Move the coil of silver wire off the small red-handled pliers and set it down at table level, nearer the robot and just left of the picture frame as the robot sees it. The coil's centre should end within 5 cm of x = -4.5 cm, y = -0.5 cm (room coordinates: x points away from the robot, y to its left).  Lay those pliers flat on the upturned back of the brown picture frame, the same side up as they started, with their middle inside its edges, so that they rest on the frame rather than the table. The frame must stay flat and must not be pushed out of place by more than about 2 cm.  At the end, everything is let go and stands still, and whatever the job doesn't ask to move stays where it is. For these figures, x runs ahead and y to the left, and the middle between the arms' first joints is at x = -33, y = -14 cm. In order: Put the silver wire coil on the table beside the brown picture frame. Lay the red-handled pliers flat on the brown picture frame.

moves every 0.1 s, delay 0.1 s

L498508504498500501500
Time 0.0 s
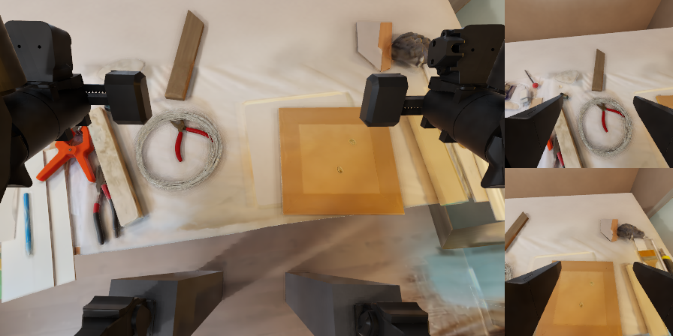C571 R560592313499566575600499502087 L445592314500566576600503498086

L494530513492502503500
L489559521484504504500
L483583523479505504500
L480596517476507503500
L479599507476507502500
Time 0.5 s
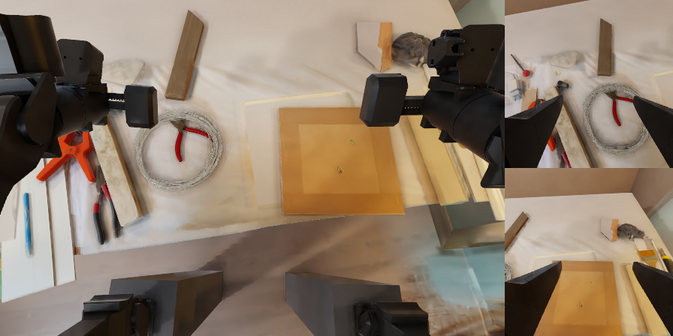C571 R560592313499566575600499502086 L438623322500584555599507490086

L481592497478507500500
L486573491482506498500
L492546491489504498500
L497518496496502499500
L500503500
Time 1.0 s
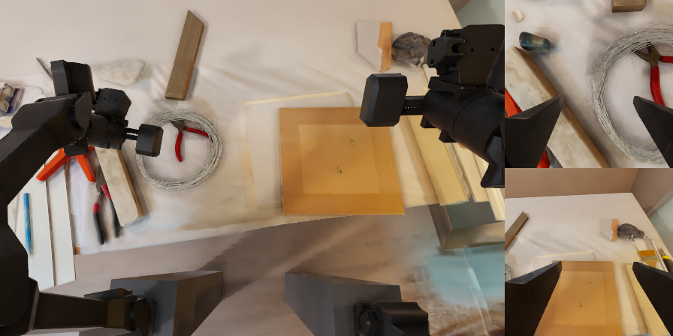C571 R560592313499566575600499502086 L432654318505595531598502481086

hold
hold
hold
hold
L501503500500499500460
L501505502500500500460
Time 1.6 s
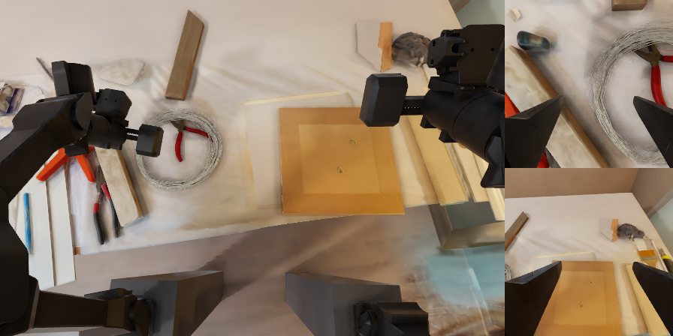C571 R560592313499566575600499502086 L433654319505595532598501481071

L501507502500500500476
L500506502
L500505501500500500509
L500505500
L501505500
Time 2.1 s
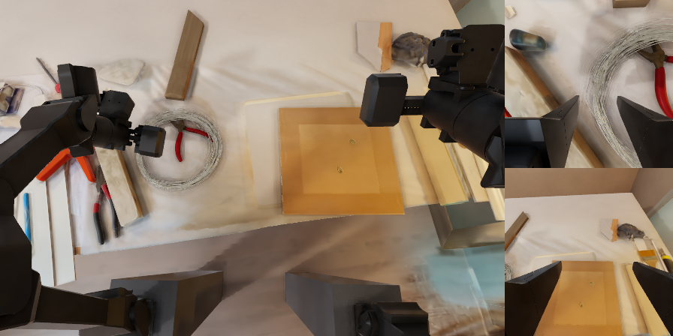C571 R560592313499566575600499502086 L433656319505595531598501481046

L500505501
L500505501
L500504501
L500504500
L500504500
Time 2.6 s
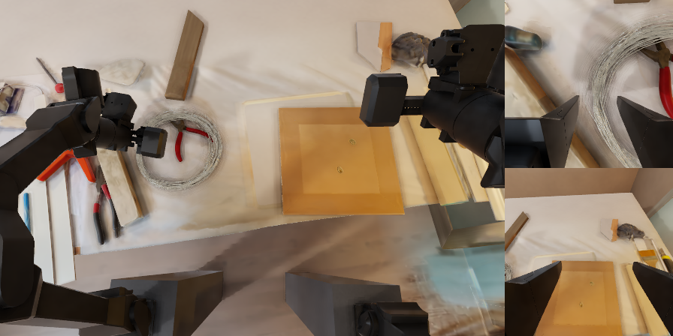C571 R560592313499566575600499502086 L433658320505595531598501480046

L500505500
L500505500
L499505500
L500504500
L500502500
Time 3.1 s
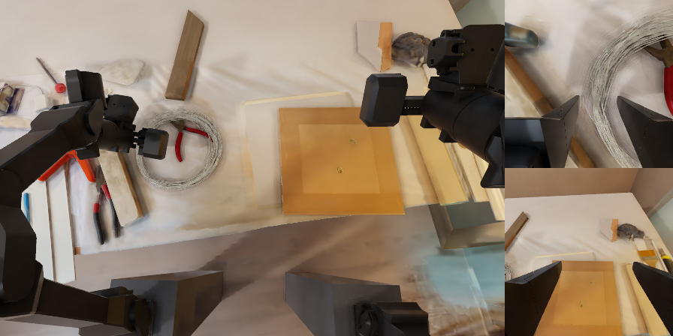C571 R560592313499566575600499502086 L433660320505595531598501480046

hold
hold
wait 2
L500500500500500500460
L500500500500500500460
L500500500500500500470
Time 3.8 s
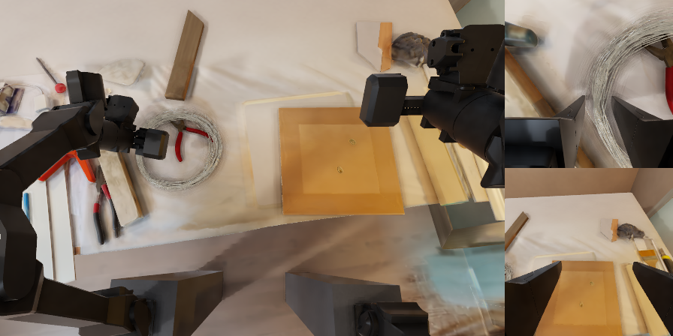C571 R560592313499566575600499502086 L433661320505595531598501480021

L500500500500500500490
L500500500500500500491
L500500500500500500491
L500500500500500500491
L500494500
L500488500
L500484500
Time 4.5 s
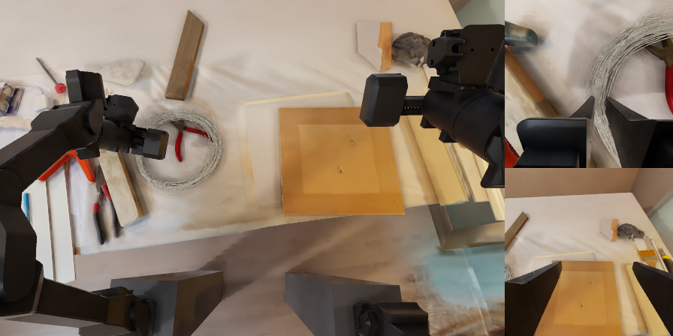C571 R560592313499566575600499502086 L433660320505595531598501481010

L500485500
L500490500
L500496500
hold
hold
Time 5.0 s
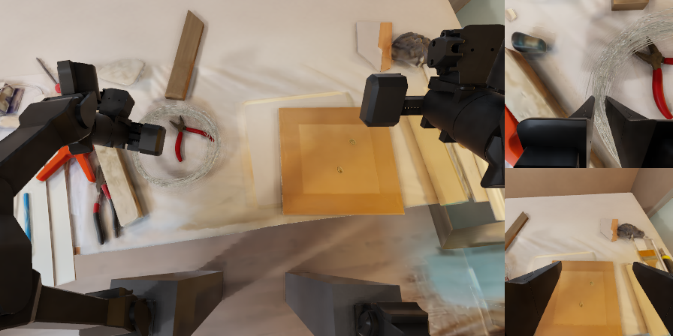C571 R560592313499566575600499502086 L433655320505595531598501480010

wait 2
L508500495500503500491
L529500482500510500491
L551502465500518500491
L558504453500523500491
L550506453499522500491
L531505466499515500491
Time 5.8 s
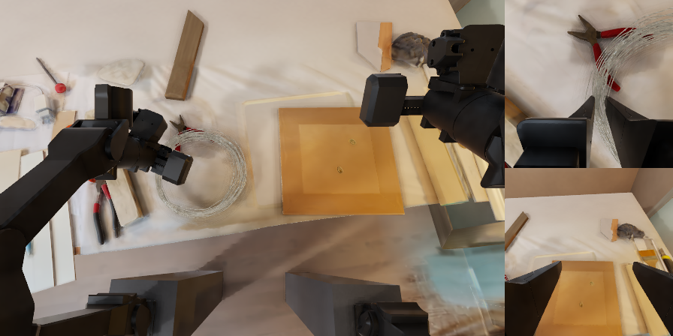C571 R560592313499566575600499502086 L455655303514595528588501453010

L513503485500507500491
L503501497
hold
hold
hold
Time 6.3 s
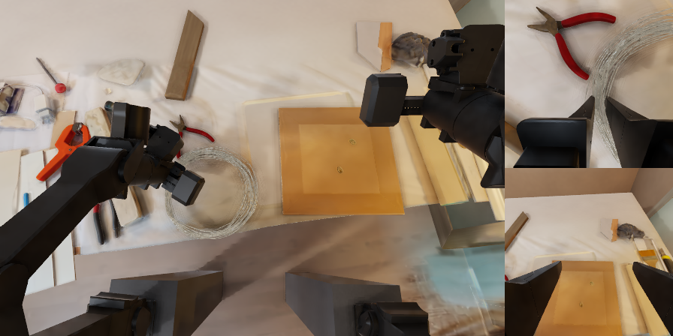C571 R560592313499566575600499502086 L458656300515595527586501448010

L500503500
L500506500
L500508499
L499506500
L500505500
L500505500
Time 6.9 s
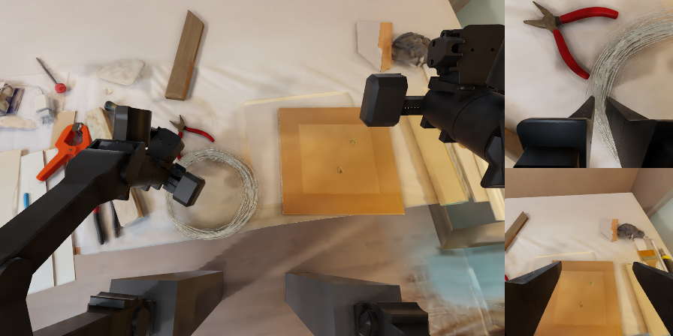C571 R560592313499566575600499502086 L458659300515595528586501448010

L500506499
L500505500
L499504501
L498503502
L498502503
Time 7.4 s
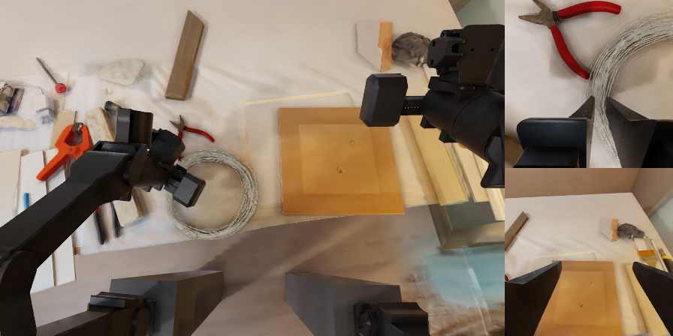C571 R560592313499566575600499502086 L457661300516595527586501448010

L498501504
L497501502
L497501502
L497501503
L497500504
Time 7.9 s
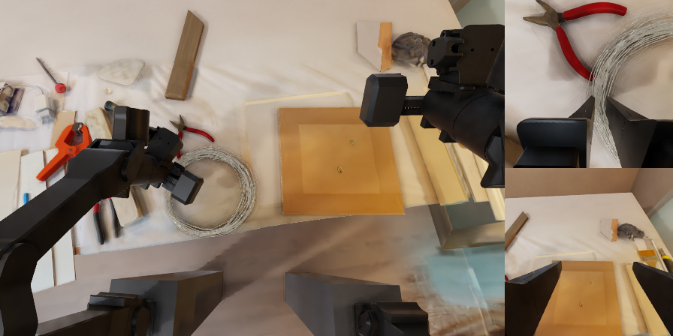C571 R560592313499566575600499502086 L456661302516595528586501448010

L497501503
L498501502
hold
hold
hold
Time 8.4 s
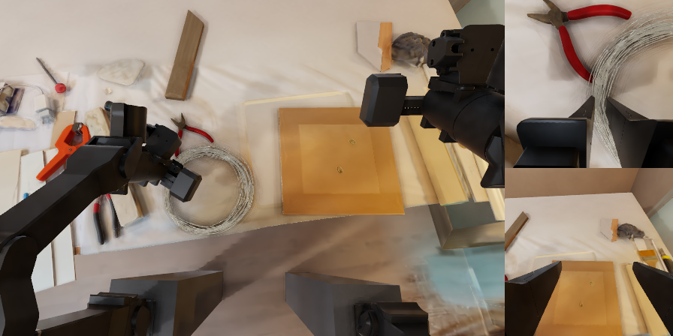C571 R560592313499566575600499502086 L455661303516595528586501448010

hold
L500500499500500501527
L500500499500500501527
L500494500500500500524
L500488500
L500484500
L500484499
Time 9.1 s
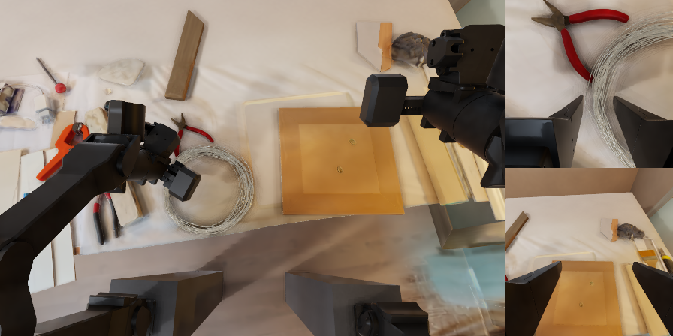C571 R560592313499566575600499502086 L455658302515595528586501448036

L500484500
L500486500
L500491501
L500497500
hold
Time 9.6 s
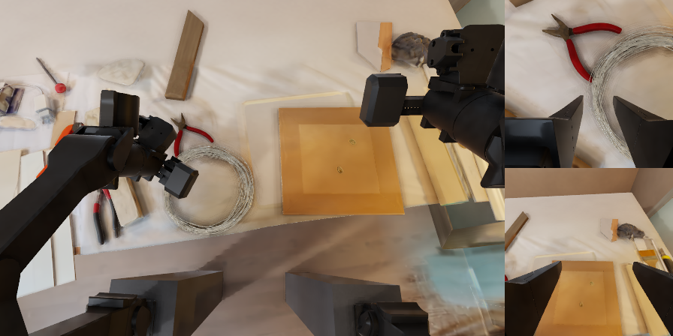C571 R560592313499566575600499502086 L455652302515595528586501448036

hold
L500499506500497500500
L500498521500491500500
L500498538500485500500
L501500547500481500500
L502502544501482500500
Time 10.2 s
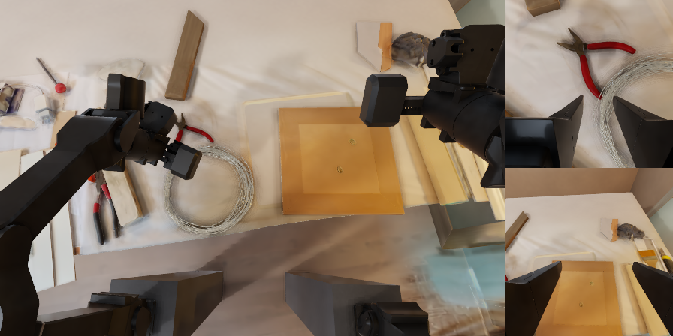C571 R560592313499566575600499502086 L455652313511595529592501461036

L502502530501487500500
L501501513500495500500
L500500502
hold
hold
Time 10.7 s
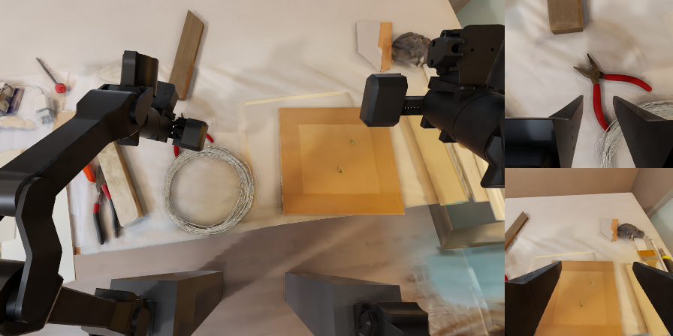C571 R560592313499566575600499502086 L456653322507595531597502475036

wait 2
L501503501
L501506501
L501508502
L501507502
L501506501
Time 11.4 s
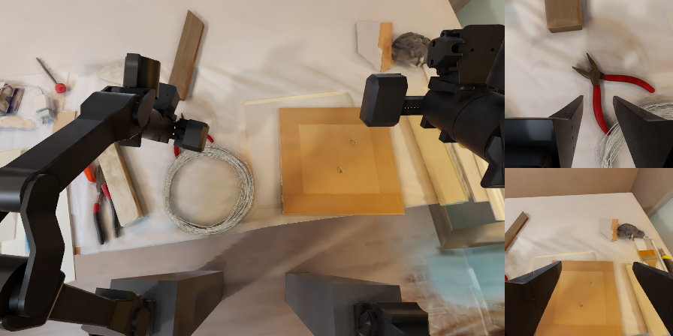C571 R560592313499566575600499502086 L456655323507595531597502474036

L500505501
L500505500
L500505501
L501505500
L501504500
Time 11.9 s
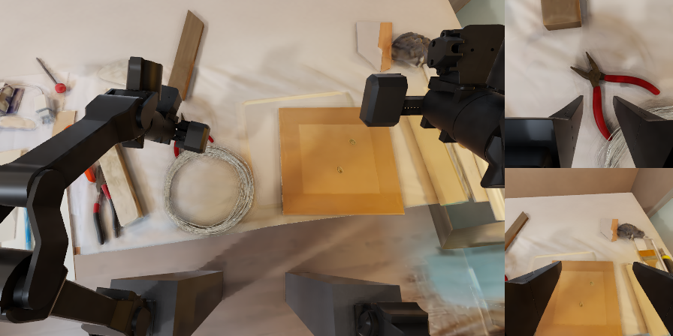C571 R560592313499566575600499502086 L456658323507595531597502474036

L500504500
L500505500
L500506500
L500505501
L500505501
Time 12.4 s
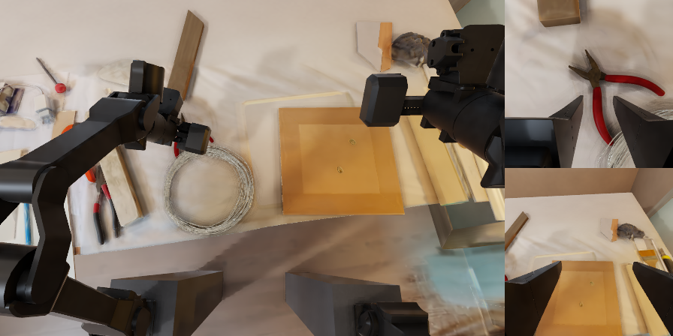C571 R560592313499566575600499502086 L456659323507595531597502474036

L500504500
L500502500
hold
hold
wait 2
L500501500500500500464
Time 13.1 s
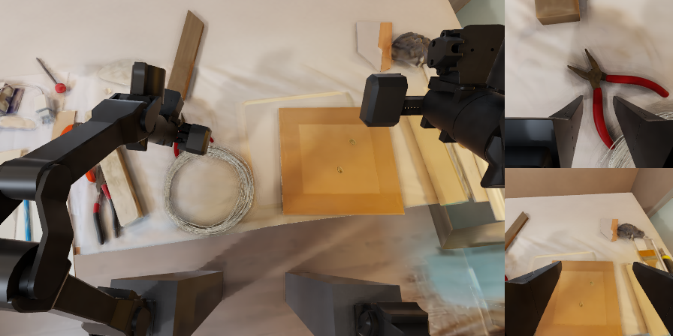C571 R560592313499566575600499502086 L456661323507595531597502474036

L500501500500500500464
L500500500500500500480
L500501499500500500492
L500500500500500500492
L500501499500500500492
L498499505
L497499509
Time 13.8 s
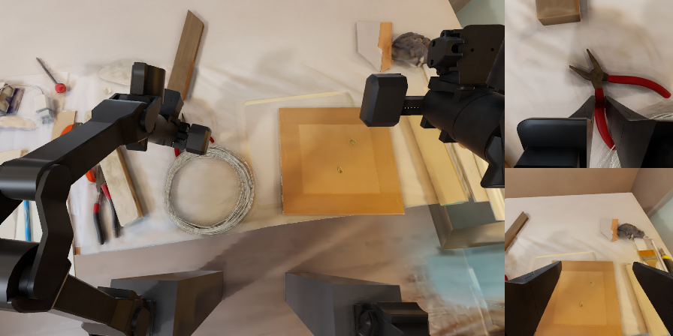C571 R560592313499566575600499502086 L456661324507595531597502474009

L498499507
L499493503
L500488500
L500484500
L500483501
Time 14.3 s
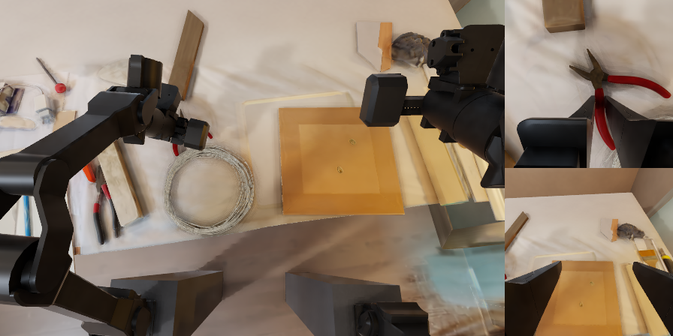C571 R560592313499566575600499502086 L455657326506595531597502475009

L500484501
L500484500
L500484500
L501489500
L500495501
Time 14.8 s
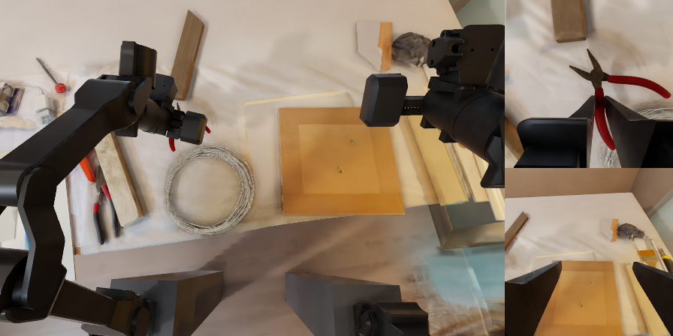C571 R560592313499566575600499502086 L455651326506595531597502475009

hold
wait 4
L507500502500501500492
L528500508500504500492
L556500513500507499492
L581501512500509499492
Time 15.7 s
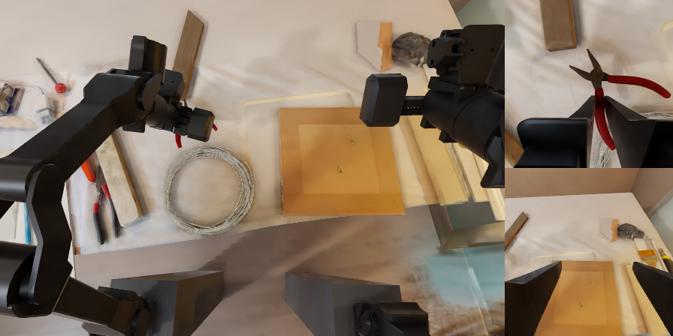C571 R560592313499566575600499502086 L466650329509595531595501469009

L599502505500510500492
L608504494500511500492
L607506484500511500492
L597507475500510499492
L576507474500508499492
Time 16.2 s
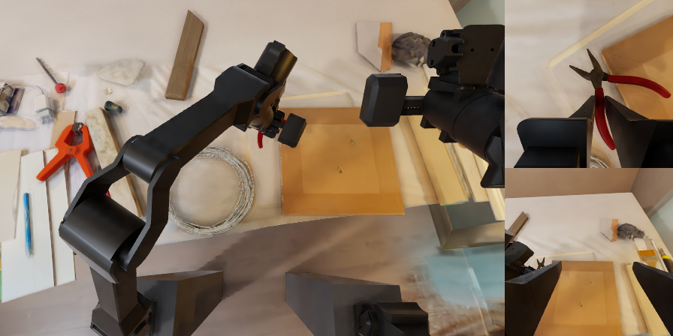C571 R560592313499566575600499502086 L513653326514595529588501453009

L547504481500505499492
L518502492
L502500500
L499500502
hold
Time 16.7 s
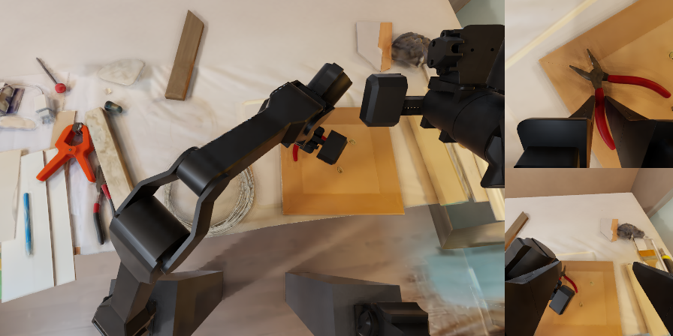C571 R560592313499566575600499502086 L529654320516595528585500448009

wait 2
L500501500
L500503499
L500504500
L500505500
L500505500
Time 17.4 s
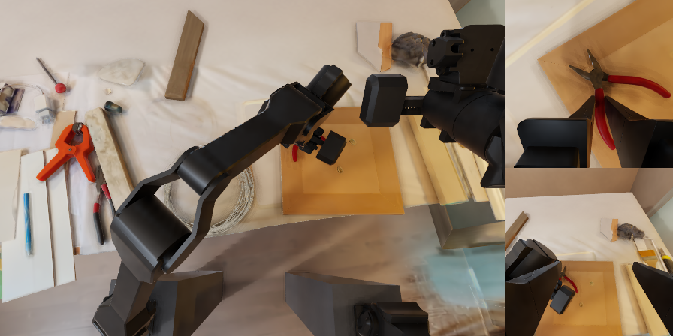C571 R560592313499566575600499502086 L529655320516595528585501448009

L500504500
L500505499
L500505499
L500504500
L499503500
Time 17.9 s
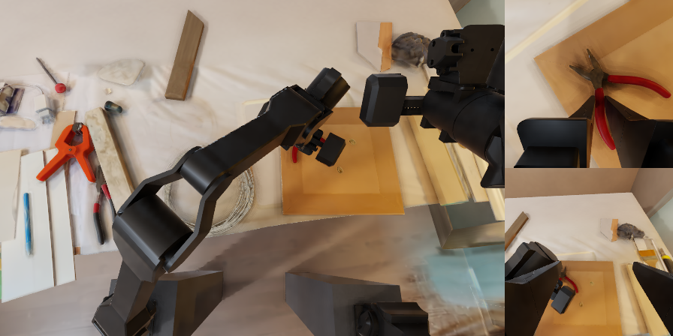C571 R560592313499566575600499502086 L529657320516595528585501448009

hold
hold
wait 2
L500500500500500500528
L500500500500500500528
L500493500500500500524
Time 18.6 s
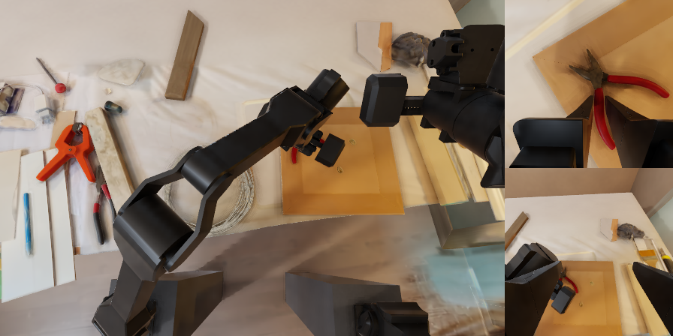C571 R560592313499566575600499502086 L529658320516595528585501448023

L500488500
L500485500
L500491500
L500498499
hold
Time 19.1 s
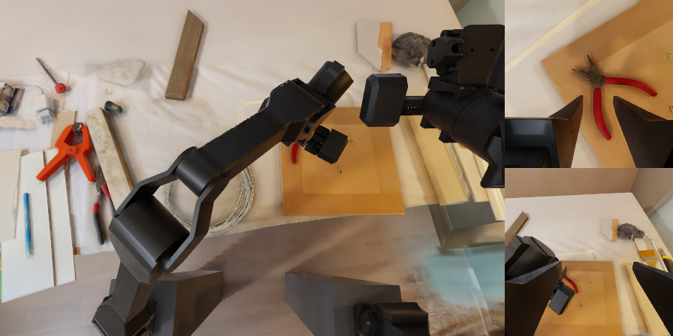C571 R560592313499566575600499502086 L529653320516595528585501448036

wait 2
L492495501501498500500
L474480503503496499500
L453465504505493497500
L439457501507490496500
L435460495507490497500
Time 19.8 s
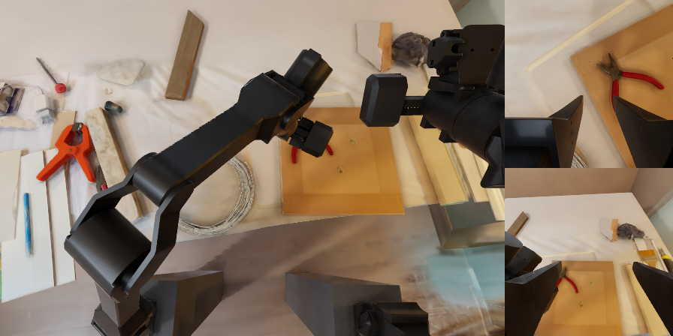C571 R560592313499566575600499502086 L513641321517592535590500456036

L444469491506491498500
L463482492504494499500
L485493496
L497499499
hold
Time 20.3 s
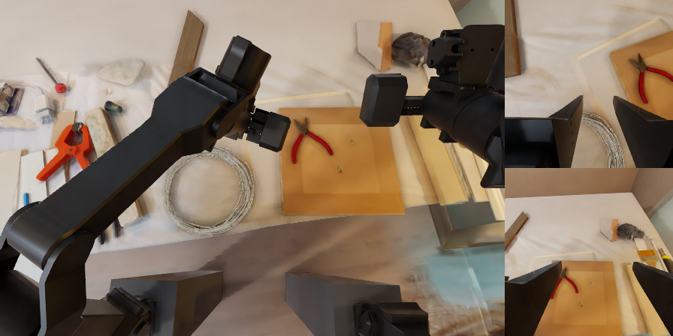C571 R560592313499566575600499502086 L497632318515589542593501464036

hold
hold
hold
hold
hold
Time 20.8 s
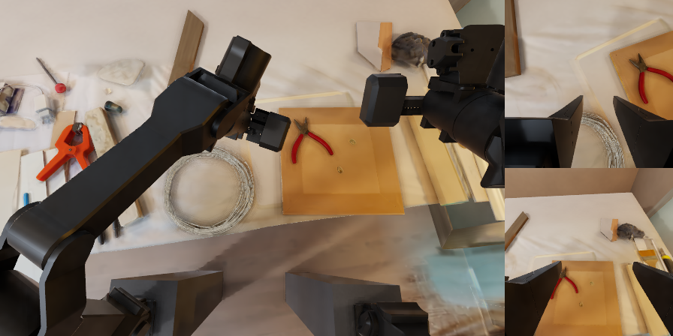C571 R560592313499566575600499502086 L497632318515589542593501464036

hold
hold
hold
hold
hold
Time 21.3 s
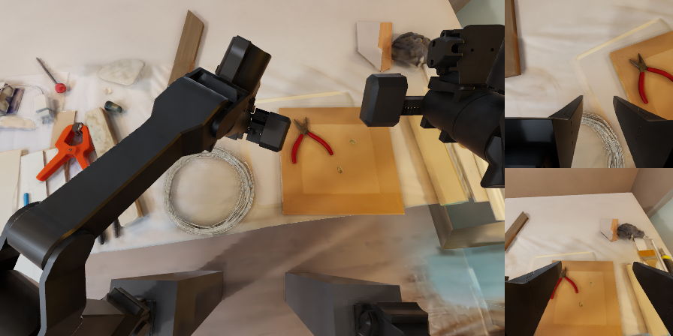C571 R560592313499566575600499502086 L497632318515589542593501464036

hold
hold
hold
hold
hold
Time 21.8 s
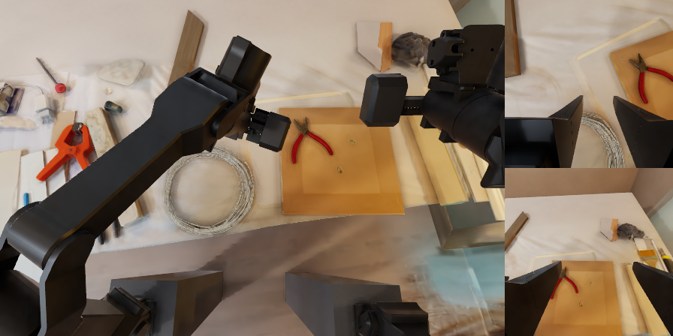C571 R560592313499566575600499502086 L497632318515589542593501464036

done
